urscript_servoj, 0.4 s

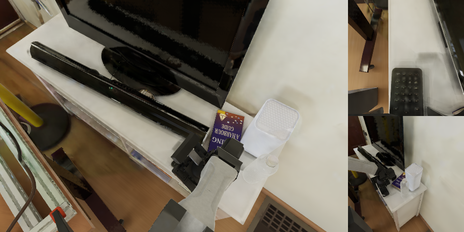R joints -1 108 70 -51 -35 -87, 332 58 27, 1 57 -82, 100 -5 -2, 73. Camera 145 20 777, 38 25 -89, 58 -81 2
servoj([-0.0089, 1.8890, 1.2146, -0.8889, -0.6085, -1.5262])
rq_move(4)

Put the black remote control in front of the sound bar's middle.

servoj([-0.0041, 1.8981, 1.1801, -0.8217, -0.6047, -1.4946])
